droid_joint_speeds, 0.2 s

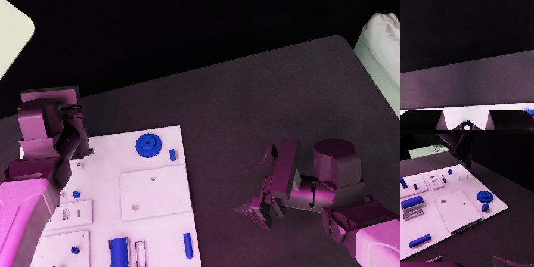R joints -4 79 38 2 -49 -32, 335 -159 108, 56 72 -42, 79 -61 0, 73. L joints -12 124 97 -12 1 0, 559 130 89, 75 -17 -64, -22 -98 1, 13. Camera 158 -2 769, 44 -15 -89, -32 -95 1

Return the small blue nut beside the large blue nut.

[0.00, 0.00, 0.00, 0.00, 0.00, 0.00, 0.00, -0.23, -0.19, -0.31, 0.14, -0.01, 0.00, 1.00]
